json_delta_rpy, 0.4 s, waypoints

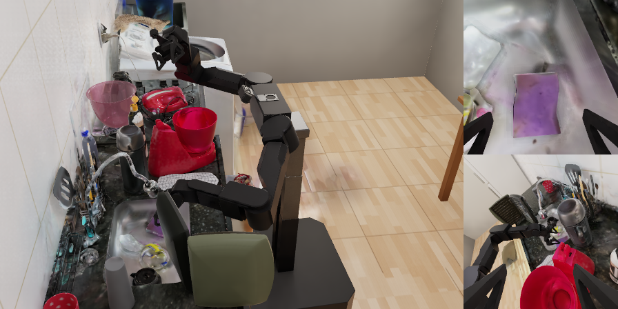R 509 -92 531, 24 89 -38, 75 -42 -51, 74. L 577 282 92, 44 -30 -85, -40 -91 11, 97. Base. Camera 548 1698 1317, -14 -81 -56, -99 16 0

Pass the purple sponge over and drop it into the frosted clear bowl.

{"right": {"position": {"x": -0.1, "y": 0.0, "z": -0.5}, "rotation": {"roll": -0.5, "pitch": -0.2, "yaw": 0.0}, "grip": 0.75}, "left": {"position": {"x": 4.6, "y": -9.6, "z": -28.9}, "rotation": {"roll": -1.6, "pitch": 2.8, "yaw": -1.5}, "grip": 0.93}, "base": {"forward": 0.0, "left": 0.0, "turn_left": 0.1}}
